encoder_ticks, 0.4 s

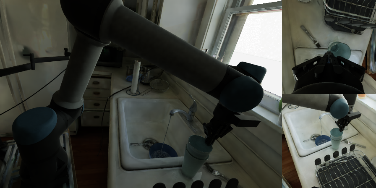R joints -217 -68 87 -103 -93 67, 557 -269 175, -10 3 -99, -96 25 11, 4. Camera 82 -461 525, 50 76 -42, 86 -49 14
-424,1278,3034,874,995,2813,4

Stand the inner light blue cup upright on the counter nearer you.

-424,1242,2908,1031,995,2814,0
